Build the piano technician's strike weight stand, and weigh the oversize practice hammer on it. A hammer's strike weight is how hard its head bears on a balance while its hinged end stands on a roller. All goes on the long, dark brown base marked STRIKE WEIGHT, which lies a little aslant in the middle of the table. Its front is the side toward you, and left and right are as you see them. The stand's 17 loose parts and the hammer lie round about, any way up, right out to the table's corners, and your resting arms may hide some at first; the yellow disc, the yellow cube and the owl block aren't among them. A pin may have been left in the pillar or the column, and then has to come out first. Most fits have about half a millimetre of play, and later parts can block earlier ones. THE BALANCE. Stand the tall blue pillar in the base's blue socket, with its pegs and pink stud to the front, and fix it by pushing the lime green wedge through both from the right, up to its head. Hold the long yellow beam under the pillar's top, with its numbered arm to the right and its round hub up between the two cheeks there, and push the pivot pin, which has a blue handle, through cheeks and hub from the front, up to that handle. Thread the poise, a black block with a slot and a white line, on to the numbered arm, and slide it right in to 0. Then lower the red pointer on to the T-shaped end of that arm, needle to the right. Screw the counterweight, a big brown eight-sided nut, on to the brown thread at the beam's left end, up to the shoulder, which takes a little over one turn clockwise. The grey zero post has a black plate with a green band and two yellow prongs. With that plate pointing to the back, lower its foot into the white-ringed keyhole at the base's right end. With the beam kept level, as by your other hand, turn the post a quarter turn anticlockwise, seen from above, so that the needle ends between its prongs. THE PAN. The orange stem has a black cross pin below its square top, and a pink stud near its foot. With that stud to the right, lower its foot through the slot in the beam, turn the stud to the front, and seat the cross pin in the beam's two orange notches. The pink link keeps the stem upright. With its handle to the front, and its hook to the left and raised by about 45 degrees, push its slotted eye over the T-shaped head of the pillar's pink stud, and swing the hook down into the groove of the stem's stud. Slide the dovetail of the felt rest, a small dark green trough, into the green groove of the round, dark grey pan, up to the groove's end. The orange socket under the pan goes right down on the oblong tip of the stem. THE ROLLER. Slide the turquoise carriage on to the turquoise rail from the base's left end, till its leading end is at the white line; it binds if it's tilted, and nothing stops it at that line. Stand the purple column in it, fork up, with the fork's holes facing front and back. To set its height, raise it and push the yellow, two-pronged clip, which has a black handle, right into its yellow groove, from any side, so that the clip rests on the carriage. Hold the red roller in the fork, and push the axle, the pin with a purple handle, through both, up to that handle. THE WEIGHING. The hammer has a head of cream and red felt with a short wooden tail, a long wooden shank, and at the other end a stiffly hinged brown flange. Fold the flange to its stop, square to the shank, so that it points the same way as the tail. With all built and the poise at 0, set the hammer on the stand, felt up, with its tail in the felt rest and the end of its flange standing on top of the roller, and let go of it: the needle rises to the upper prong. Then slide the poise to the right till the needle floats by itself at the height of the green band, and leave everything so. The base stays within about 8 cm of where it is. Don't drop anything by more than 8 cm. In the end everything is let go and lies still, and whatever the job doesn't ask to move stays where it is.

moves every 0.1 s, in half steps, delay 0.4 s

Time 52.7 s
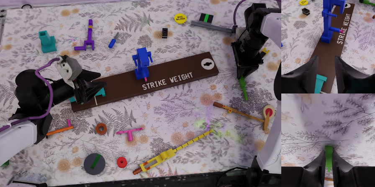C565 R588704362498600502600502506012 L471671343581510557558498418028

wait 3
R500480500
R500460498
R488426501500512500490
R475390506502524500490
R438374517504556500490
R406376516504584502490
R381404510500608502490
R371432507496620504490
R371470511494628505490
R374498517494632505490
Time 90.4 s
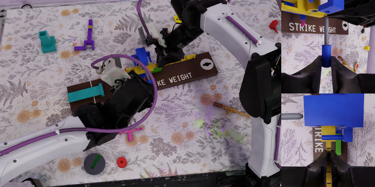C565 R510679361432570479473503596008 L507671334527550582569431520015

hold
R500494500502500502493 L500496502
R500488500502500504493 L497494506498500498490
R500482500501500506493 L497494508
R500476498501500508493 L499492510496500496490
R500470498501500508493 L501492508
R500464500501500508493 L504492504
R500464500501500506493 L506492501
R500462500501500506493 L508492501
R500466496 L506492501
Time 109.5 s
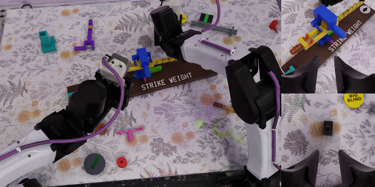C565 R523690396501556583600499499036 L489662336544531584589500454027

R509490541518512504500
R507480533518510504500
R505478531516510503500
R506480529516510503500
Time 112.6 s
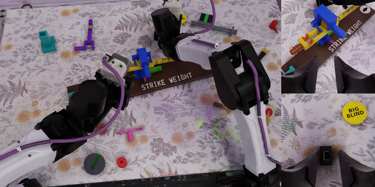C565 R525699410507547588599503490036 L489662336544531584589500454027

R490508503498494498500
R488506503498494498500
R488506503498494498500
R490506503498494498500
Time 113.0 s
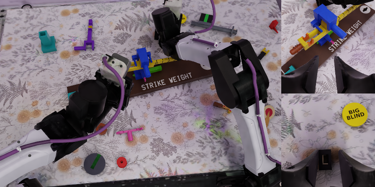C565 R525700411507548588599503491036 L489662336544531584589500454027

R490508501498494498464
R492508499498494498464
R494504497498496498476
R496504498498498500481
R496504498498498500481
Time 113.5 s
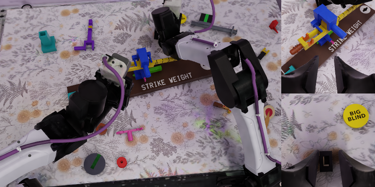C565 R525700412506548588600503491030 L489662336544531584589500454027

R498504498498500500481
R498504498
R500504498
R500504496
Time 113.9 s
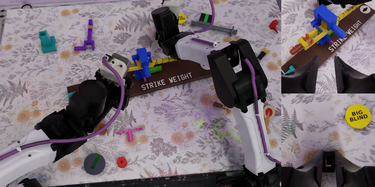C565 R524701412505548588600502493020 L489662336544531584589500454027

R500504496
R500504496
R502504496
R502504498
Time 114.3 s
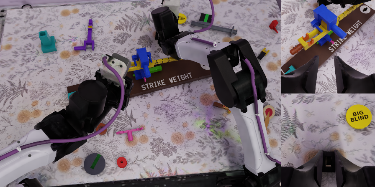C565 R524701412505548588600502493020 L489662336544531584589500454027

R502504498
R502504498
R502504498
R502504498
R502504498
R502504498
R502482498
R502460498
R506436503502490500490
R507412509508480503490
R505384512514468505490
R511358517520462506490
R518322520528450506490
R520300520534440507490
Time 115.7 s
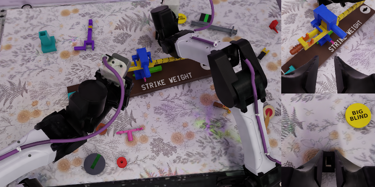C565 R524701411504551586600501495020 L489662336544531584589500454027

R531300511531434511490
R542308504527432512490
R553358487506442523490
R560402475483452529490
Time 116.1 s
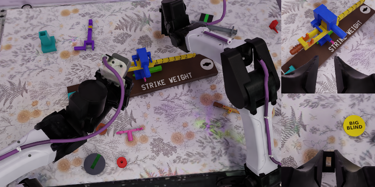C565 R527690413490550586599502510020 L489662336544531584589500454027

R558448461458470543490
R554472451441484551490
R546504432421504559490
R541540417400518566490
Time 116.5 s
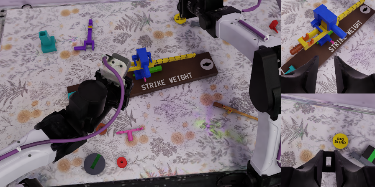C565 R537672416467546583594509533020 L489662336544531584589500454027

R535558401386532566490
R530556390380542568490
R522538385378552564490
R514516387380560560490
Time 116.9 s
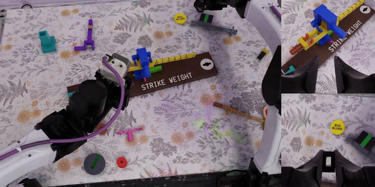C565 R550669412455557568589536528020 L489662336544531584589500454027

R504502390381564550490
R495496391382566544490
R487492396387566534490
R482492402389564529490
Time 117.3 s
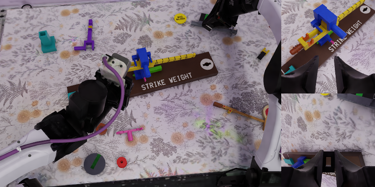C565 R557681398449576540576562479020 L489662336544531584589500454027

R476492410400558517490
R469498413407552510490
R464502425425540504490
R456504432440530501490
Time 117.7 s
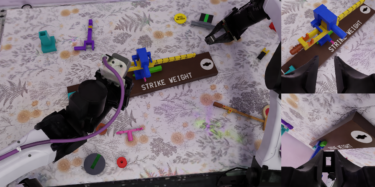C565 R557684382445583513552546428020 L489662336544531584589500454027

R454496450460520501490
R451486462476512500490
R466476475488508501490
R481472484496506502490
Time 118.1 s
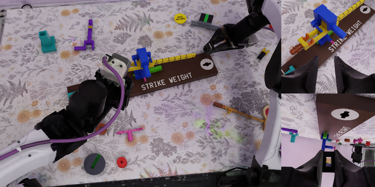C565 R555685372444583493532513406020 L489662336544531584589500454027

R493468491500506504490
R495466492502504504490
R495466492
R495466492
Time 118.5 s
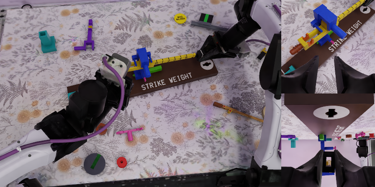C565 R548687367445582483528499404020 L489662336544531584589500454027

R495468492
R496472496
R496482498
R496496498
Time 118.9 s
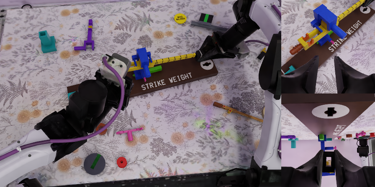C565 R548687367445582483527498404020 L489662336544531584589500454027

R498502498
R500504498
R500506498
R500506498
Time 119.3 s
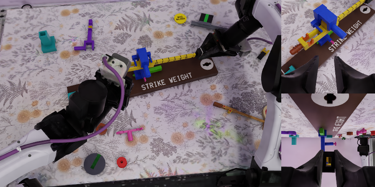C565 R548683366444582486526501404020 L489662336544531584589500454027

R502506500
R502506500
R502506500
R502506500
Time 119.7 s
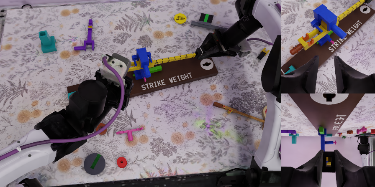C565 R547683366443581485526501404020 L489662336544531584589500454027

R502506500
R498506500502500500490
R496504498504502500490
R494504497508502501490
R494496503512502501490
R493484511516502501490
R493474515518500502490
R495472514516500501490
R495476512514500501490
R495478510514500501490
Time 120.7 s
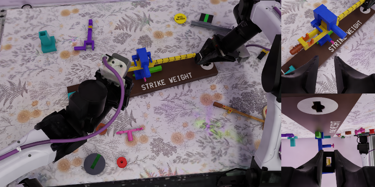C565 R547686363443580482526497403020 L489662336544531584589500454027

R495480510512500501490
R495486506508500501490
R498496504
R500504502
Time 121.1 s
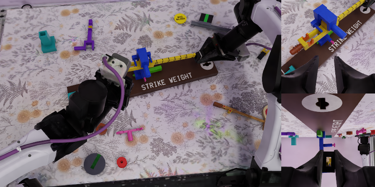C565 R547685364443581485525500403020 L489662336544531584589500454027

R500506500
R500504500
R500504498
R500504498
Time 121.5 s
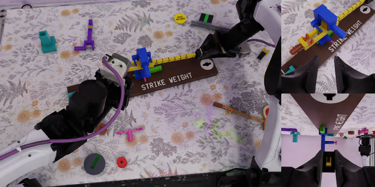C565 R547682366442581489525505403020 L489662336544531584589500454027

R500504498
R500504498
R500504498
R500504498
R500504498
R500506498
R500506498
R500506498
R500506498
R500504500
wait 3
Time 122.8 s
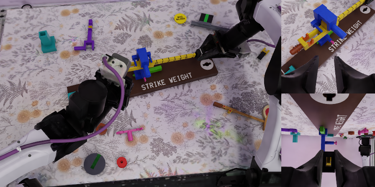C565 R547683365442581489525505403020 L489662336544531584589500454027

R498502502
R494500501
R492500499
R490500499
R488500497
R486498497
R486498495
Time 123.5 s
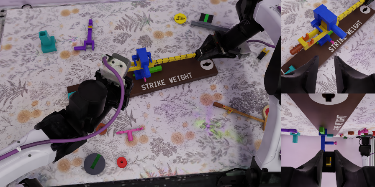C565 R547683365442581489524504403020 L489662336544531584589500454027

R488494497
R488494497
R488494497
R488494497
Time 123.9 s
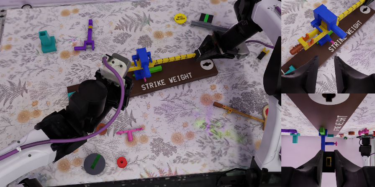C565 R546684365442581489524504403020 L489662336544531584589500454027

R488494497
R488494497
R490494497
R490494497
R490494497
R490494497
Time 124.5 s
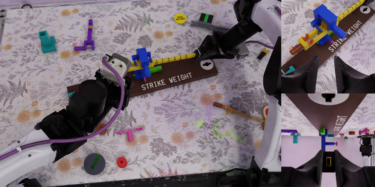C565 R546684365442581489524503403020 L489662336544531584589500454027

R490496495
R492496495
R494500495
hold
